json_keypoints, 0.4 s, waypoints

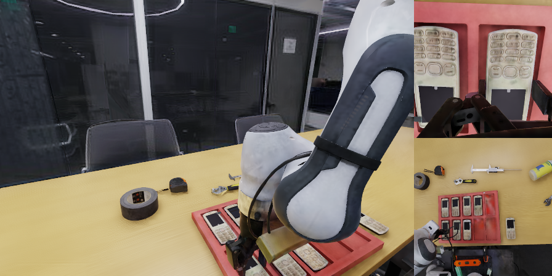R 344 210 34, 0 0 -100, -2 100 0, 55. Camera 67 458 473, 86 -40 -31, -42 -91 0
{"arm": {"points": [343.7, 209.8, 153.8, 344.6, 172.6, 33.8, 343.0, 247.5, 33.9]}}

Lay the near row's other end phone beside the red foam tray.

{"arm": {"points": [374.3, 272.4, 192.8, 374.8, 241.7, 72.7, 373.4, 303.8, 72.9]}}
